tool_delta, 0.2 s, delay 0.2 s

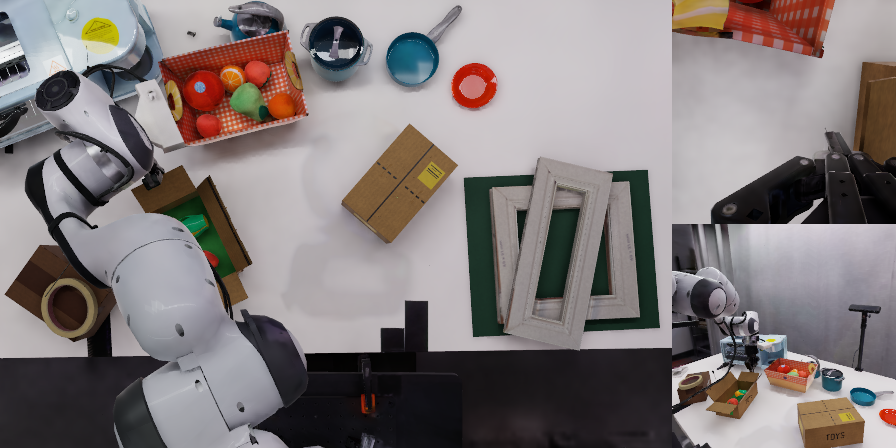R -336 1084 163, 11 98 -19, 45 -21 -87, 0. Camera 1165, 2 100 6, 100 -2 0

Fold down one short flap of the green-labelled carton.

R496552480518499502499
